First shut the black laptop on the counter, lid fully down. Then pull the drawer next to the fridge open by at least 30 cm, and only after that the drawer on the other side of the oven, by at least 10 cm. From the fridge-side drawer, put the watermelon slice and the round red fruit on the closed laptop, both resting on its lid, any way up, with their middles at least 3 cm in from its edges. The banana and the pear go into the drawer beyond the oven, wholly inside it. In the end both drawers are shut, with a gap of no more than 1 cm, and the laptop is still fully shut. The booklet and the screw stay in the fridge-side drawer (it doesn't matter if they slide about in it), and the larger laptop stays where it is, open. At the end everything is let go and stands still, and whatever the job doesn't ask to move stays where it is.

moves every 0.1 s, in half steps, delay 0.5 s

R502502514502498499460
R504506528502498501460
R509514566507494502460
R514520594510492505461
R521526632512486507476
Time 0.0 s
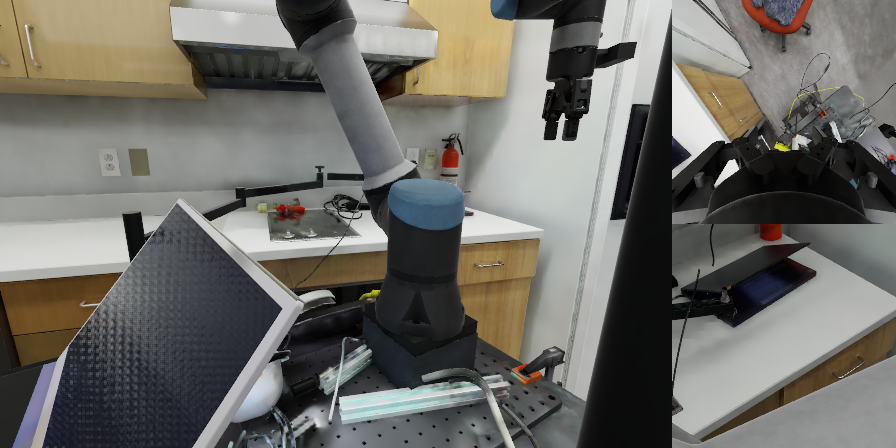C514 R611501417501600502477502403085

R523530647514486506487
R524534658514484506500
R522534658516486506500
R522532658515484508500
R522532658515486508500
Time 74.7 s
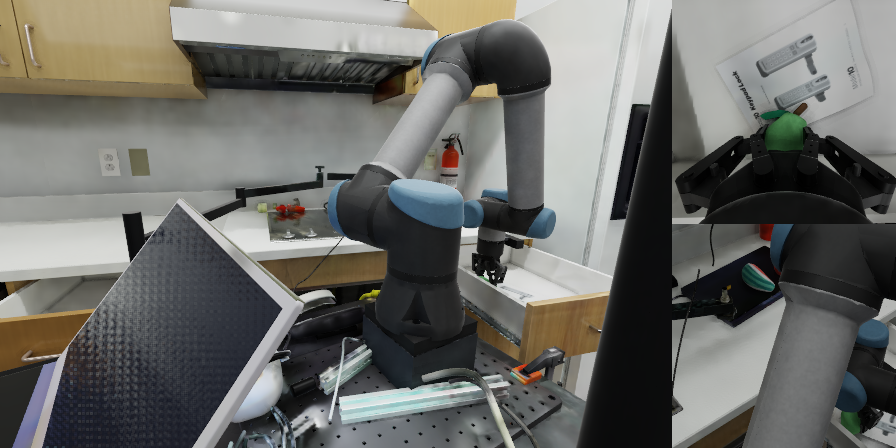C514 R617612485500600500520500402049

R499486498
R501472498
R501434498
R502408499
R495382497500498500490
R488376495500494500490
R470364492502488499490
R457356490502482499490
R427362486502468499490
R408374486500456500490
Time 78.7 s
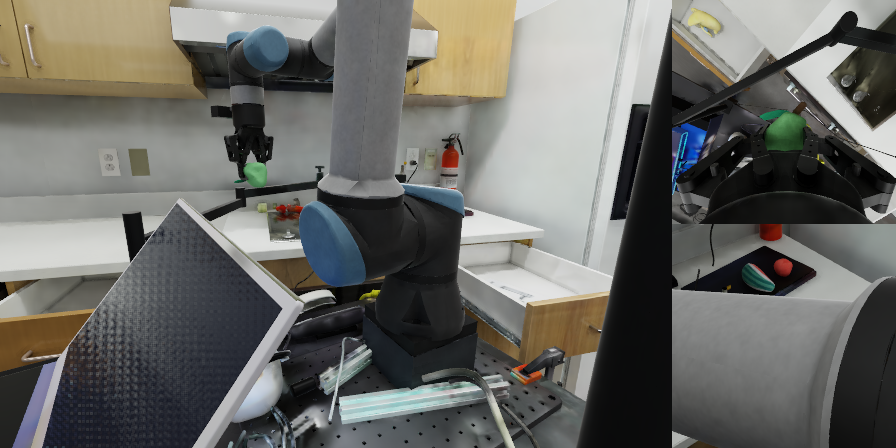C514 R445521449500600499551500586048

R348542466501452496490
R351550470501452496490
R358570474500454494490
R363580476500456494490
R373598480502458493490
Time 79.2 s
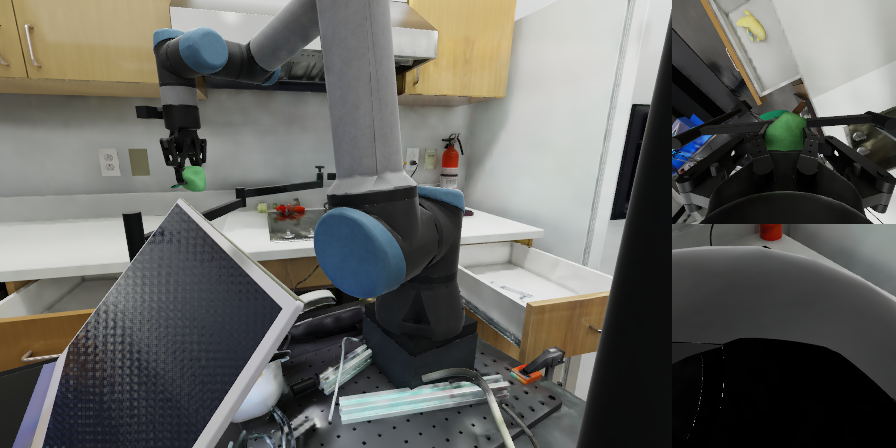C514 R406524440502600500512500599048

R378604482502458493490
R390618487502460493490
R398624489502464491490
R434626495503474491490
R460620499504482493490
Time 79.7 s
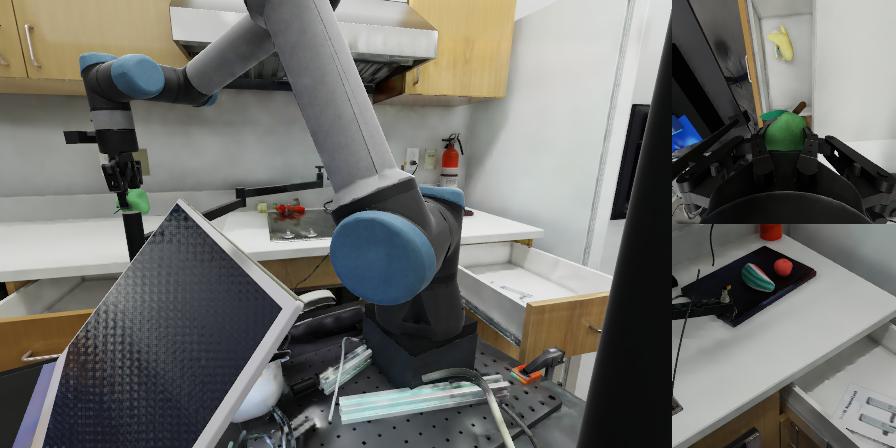C514 R375539434506600502476500597047

R495622506505492494490
R509626510503496495490
R515630508
R507628504
R502622501
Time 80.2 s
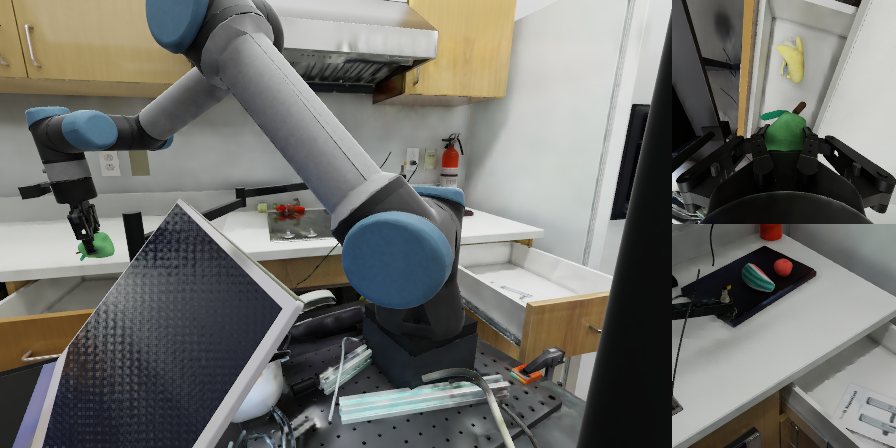C514 R356566432512599506453500588047

R502618501
R502596501
R502578499
R502552499
R500540500
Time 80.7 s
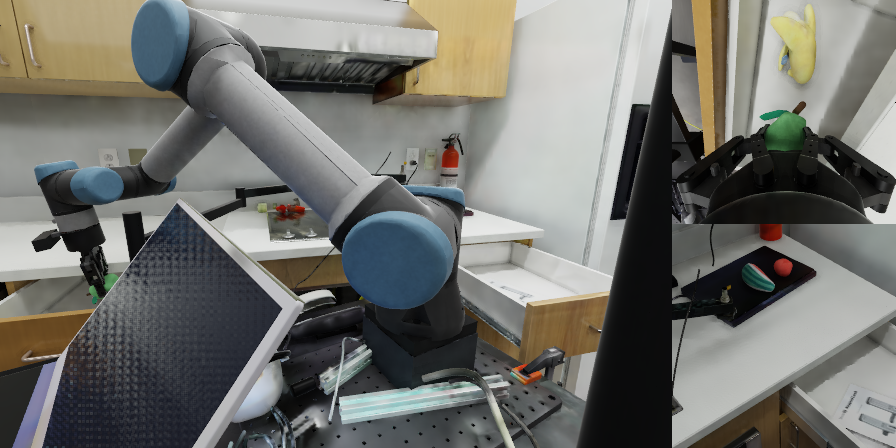C514 R358594433513599507452500588047

R501520502500500500533
R499512502500500500533
R498504501500500500533
R498502501500500500526
R500502500500500500514
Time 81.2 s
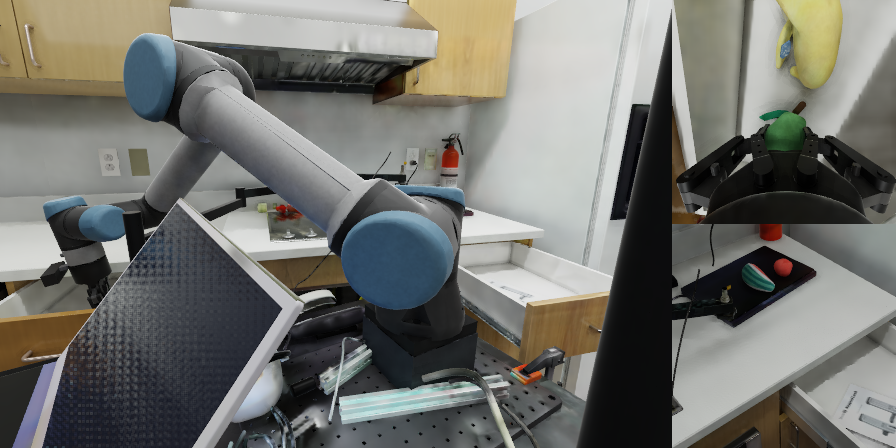C514 R358609433514599507452500588047

hold
hold
hold
hold
hold
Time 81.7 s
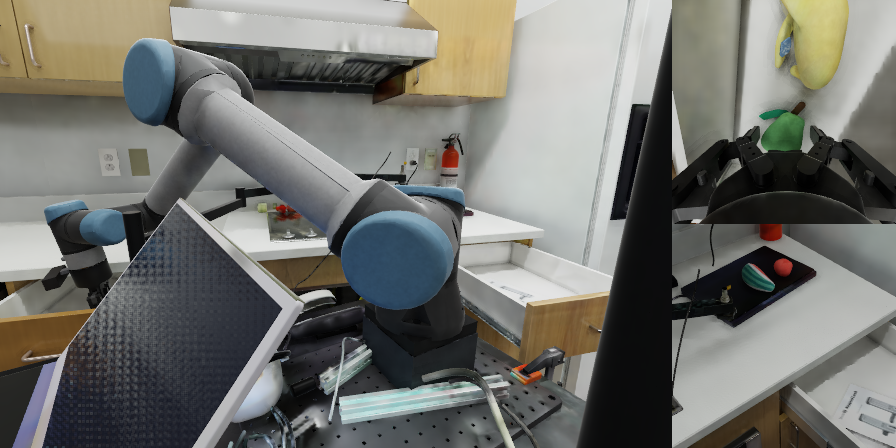C514 R358611433514599507452500588080

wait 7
R498488499
R496474499
R491442497
R486414494
R485392479504508501460
R487386471507514502460
R492382446513528502460
R494378433516534504460
R499402400519534501460
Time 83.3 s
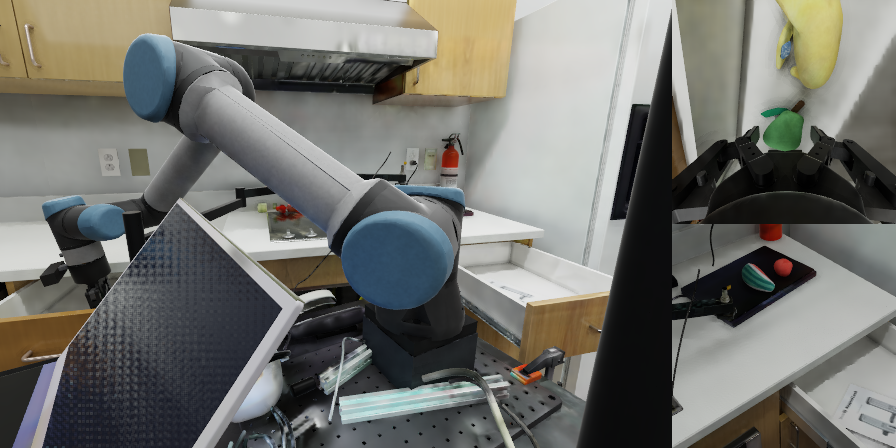C514 R357604433514599507452501588080

R500428383518526499462
R504470361517516495476
R506490354517508493491
R507518362516504491500
R506536375516502489500
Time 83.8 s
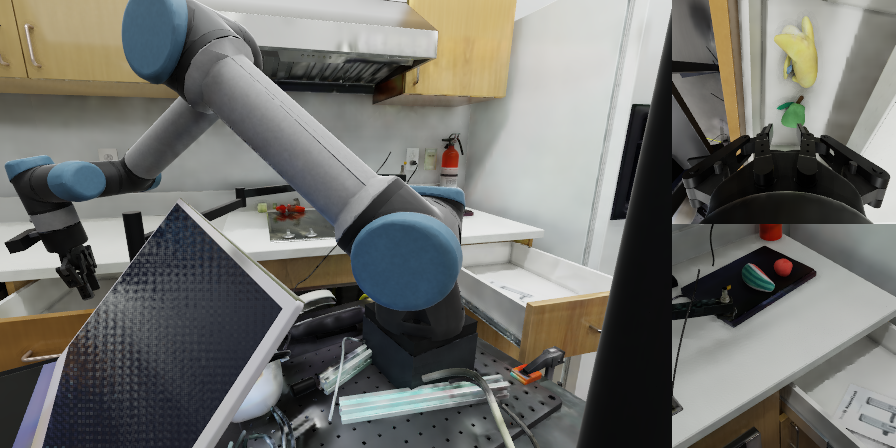C514 R356580420516598513470492595024

R501564412514502492500
R499580440515502493499
R496596480511502497499
R495600497511502497499
R495592510508500498499
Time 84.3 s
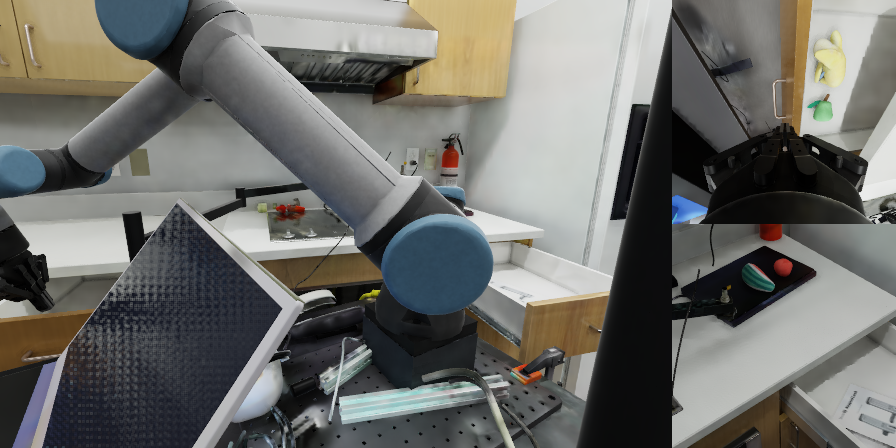C514 R357580390523594524477481595001

R495580510508500500499
R498554507
R497538505504500501499
R499514502
R499506502
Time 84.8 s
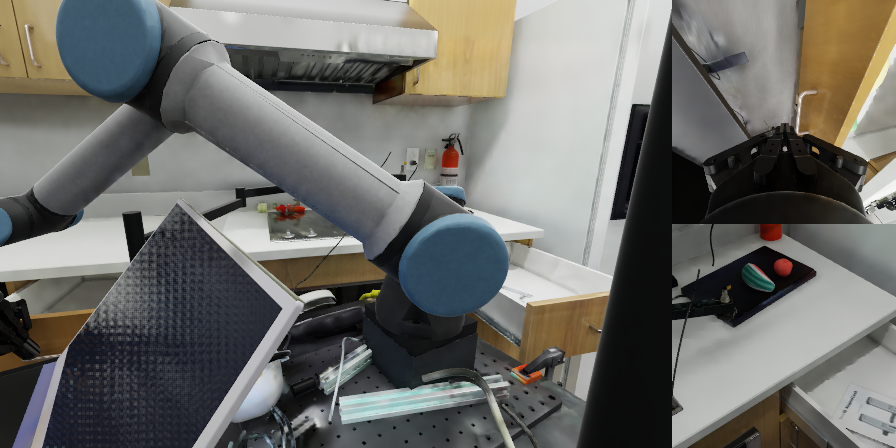C514 R356601384527591533477473594001

hold
hold
R499498504
R497498511
R495498518
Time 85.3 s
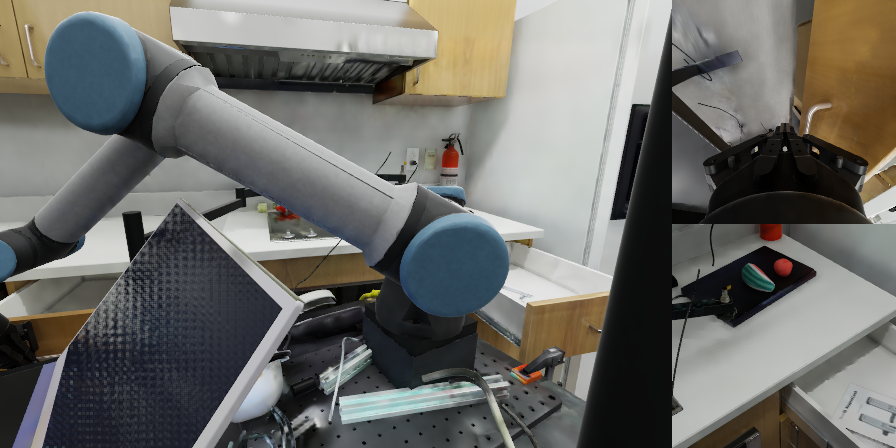C514 R355609385526590535477471593001

R494498523
R495498525
R495500525
R491500534
R490500543503500503499
R485500563504500507499
R482502579507498508499
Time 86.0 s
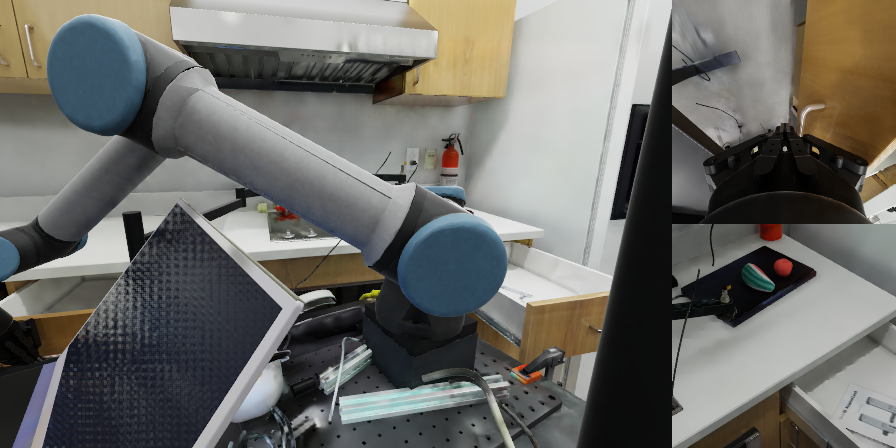C514 R355609388526590535477471593001

R479502596507498510499
R477502603508496512499
R475502606508496512499
R475502606510496512499
R477502603511498509499
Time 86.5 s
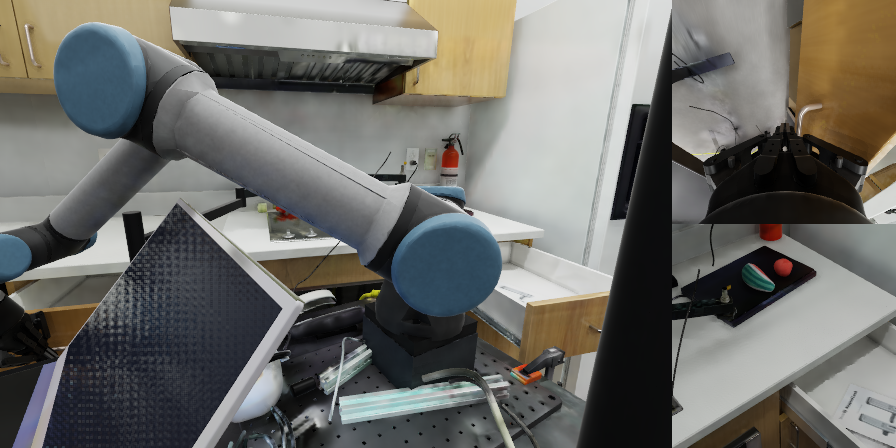C514 R352609398523590537477468592001

R478502601514498511499
R479502598516498510499
R480502594517498509499
R482502580516498506499
R485502569514498506499
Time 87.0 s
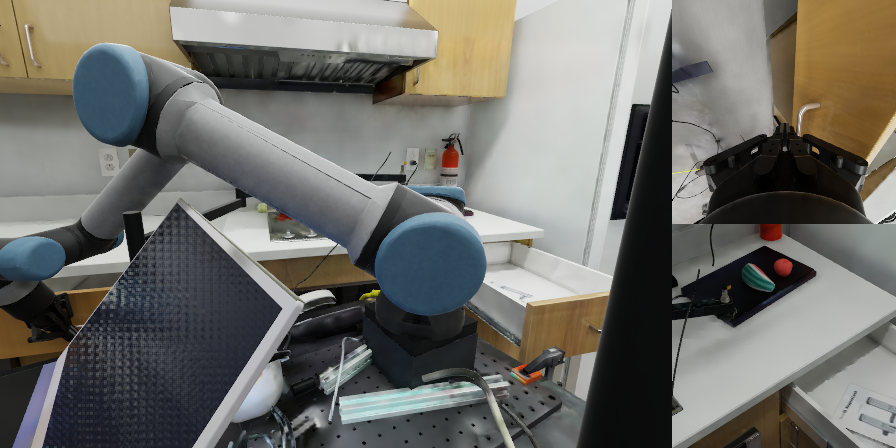C514 R346609421514589544478460589001

R491502547509498503499
R495502533505500503499
R499502517
R501502510
R501502504
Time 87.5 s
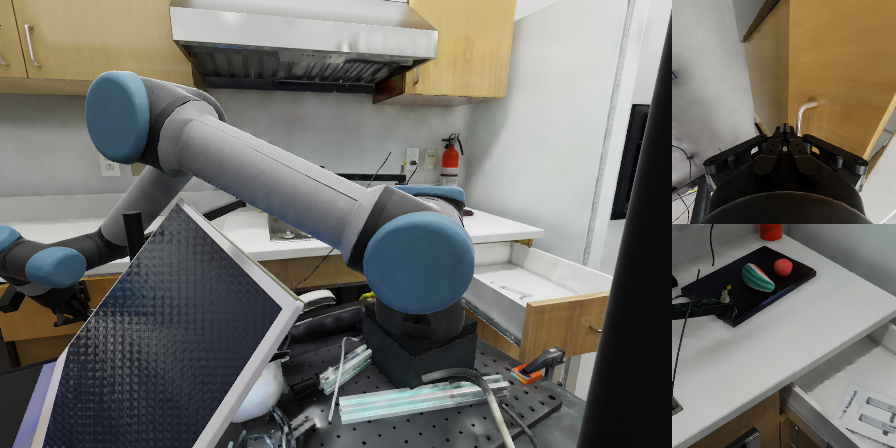C514 R342610439507584554479448583001

R501500504
R501500504
R503500503
hold
R501500504
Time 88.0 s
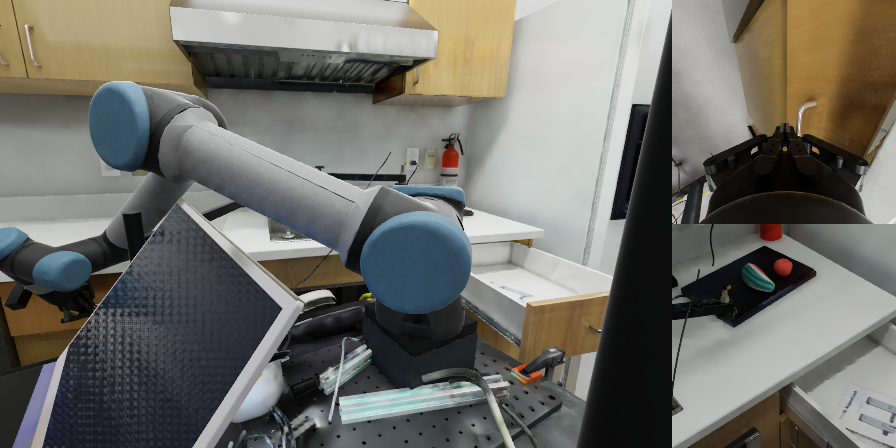C514 R341610443506583556480446582001

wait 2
R499500502
R499500504
R499500504
hold
R499500502
hold
R499500504
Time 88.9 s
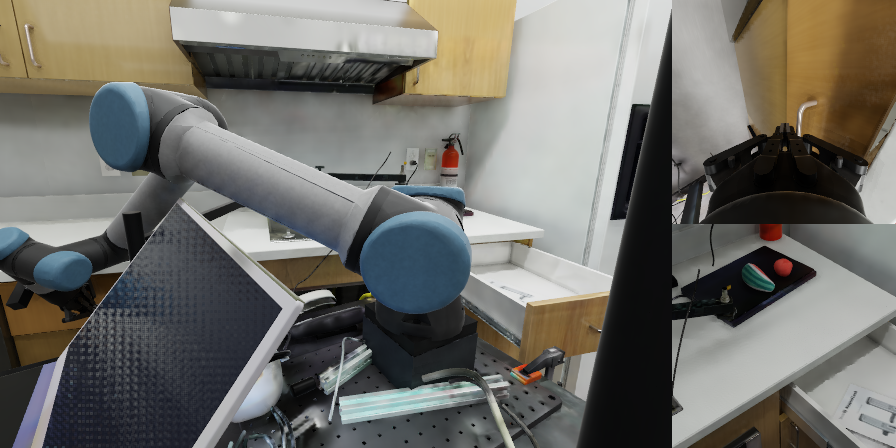C514 R341610444506583556480446582001

R500500500
hold
R502500499
hold
R504492486
R505484475
R515456452498500501499
R520432440496500499499
R530386441487500500499
R534360454483498499499
R544342466479500498499
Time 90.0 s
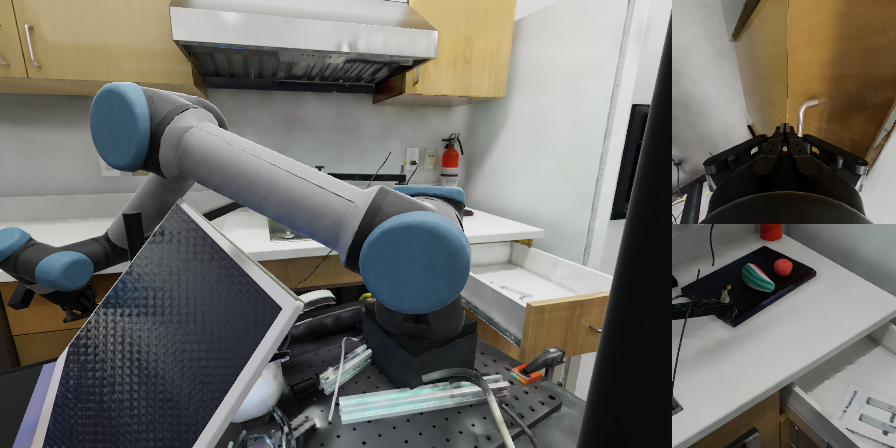C514 R342609443507583556480446582001

R547342469479500498499
R563346479475508501499
R573352486475512506499
R589362498473520508499
R597368504474524510499
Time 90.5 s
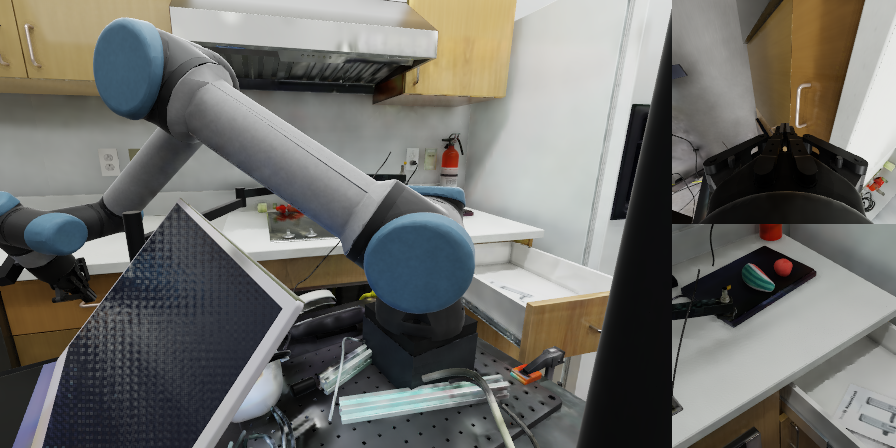C514 R349587432508587548479454586001

R610378513474530512499
R615386515475534514499
R626402523477538513499
R633412525479540513499
R643432530483542512499
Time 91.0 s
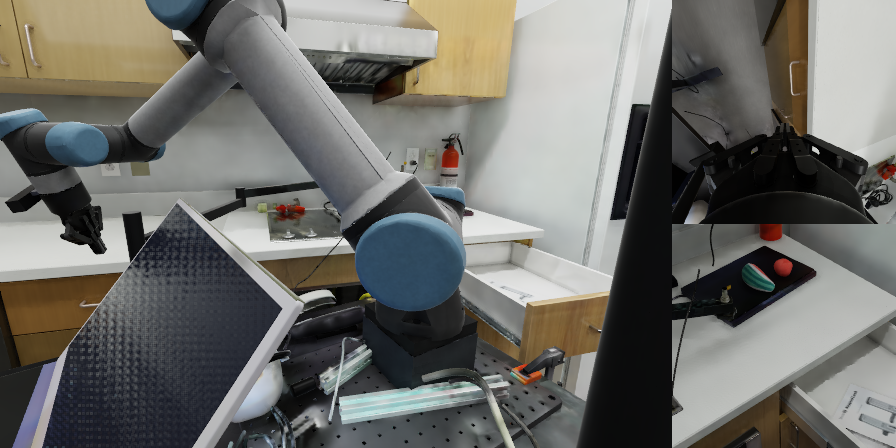C514 R366555431509595529490472596001

R647442531484542511499
R650460534488542510499
R652468534492542507499
R655480535493544506499
R655484535495544506499
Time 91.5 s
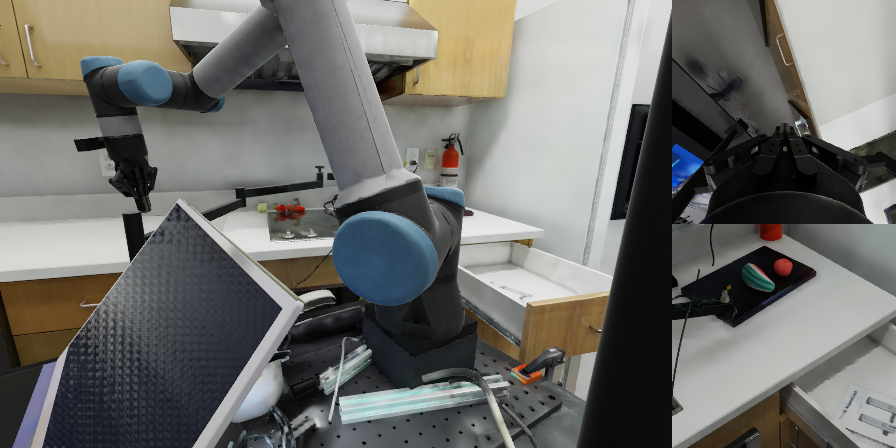C514 R394534437505599509520490597001

R655494535497544505499
R653498536499542502499
R653504537499542502499
R653506537499542502499
R654512533499544502499
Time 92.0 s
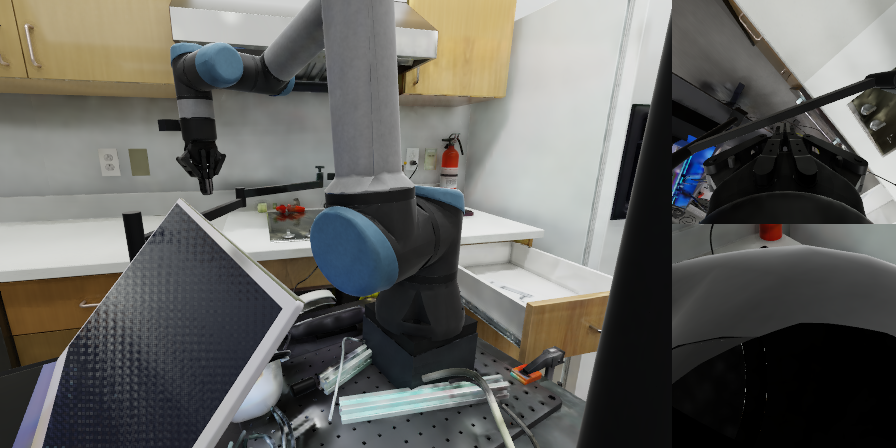C514 R429528445501600501552498585001

R655514531500544500499
R656518524501544502499
R656518518501542502499
R655520510501544504499
R656520503503544503499
